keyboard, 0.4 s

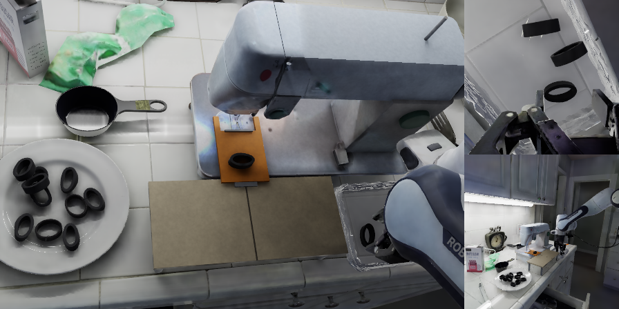R 414 669 223, -1 100 -2, -36 -2 -93, 56. Camera 709, 22 87 44, 97 -25 0

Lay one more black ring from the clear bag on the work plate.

> f13
